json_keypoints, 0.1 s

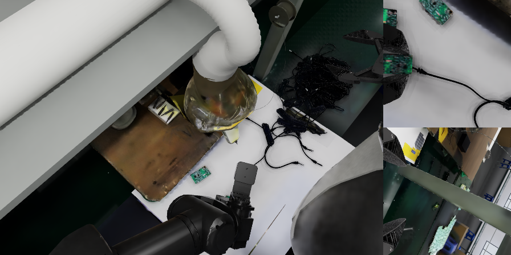R 247 -418 232, 93 2 -37, 19 -89 41, 85. L 191 58 19, 16 -31 -94, -89 -46 0, 33. Camera 191 226 855, 27 -29 -92, -73 -69 0
{"right": {"points": [136.1, -420.5, 276.5, 237.8, -370.7, 210.7, 257.2, -464.5, 253.2]}, "left": {"points": [172.4, 95.2, 131.5, 167.6, 46.0, 19.0, 214.5, 70.3, 18.7]}}

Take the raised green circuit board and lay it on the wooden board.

{"right": {"points": [116.1, -383.5, 257.4, 225.3, -346.4, 198.0, 235.7, -432.5, 245.5]}, "left": {"points": [172.7, 98.3, 138.2, 182.2, 56.6, 25.6, 200.0, 65.9, 25.5]}}
